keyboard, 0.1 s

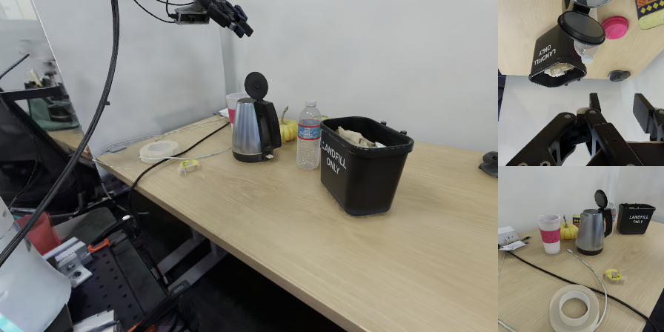R -12 -10 775, 63 68 -38, 54 -2 84, 40. Camera 356, -3 47 88, 100 6 0

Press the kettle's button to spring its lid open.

> a4 r4 w3 i1 j2 z41
